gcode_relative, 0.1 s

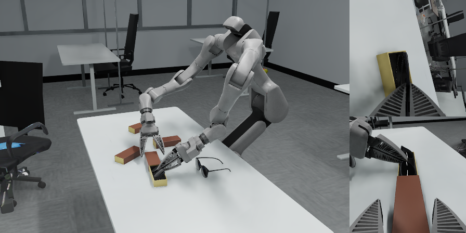R 523 99 52, 11 78 -62, 99 -15 -2, 106. L 535 268 51, 85 -9 -52, 48 -26 84, 4. Camera 983 1685 861, -32 -88 -34, -94 35 0

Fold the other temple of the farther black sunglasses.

T1 G91 G1 X0.7 Y3.5 Z-9.3 A0.0 B0.0 C0.0 S107.6
T2 G91 G1 X-1.0 Y0.6 Z2.1 A0.0 B0.0 C0.0 S19.3
